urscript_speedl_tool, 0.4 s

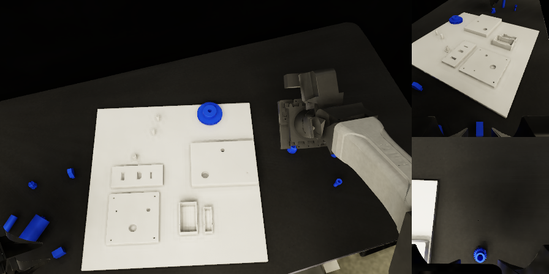R 202 726 340, -4 88 48, 100 0 8, 53. L -322 708 95, 73 50 47, 54 0 -84, 32. Camera 777, 0 90 44, 100 0 0

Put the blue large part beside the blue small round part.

speedl(in_tool([0.091, -0.159, 0.040, 0.14, 0.06, -0.23]), a=5) # right
rq_move(80) # right
speedl(in_tool([0.000, 0.000, 0.000, 0.00, 0.00, 0.00]), a=5) # left
rq_move(145) # left
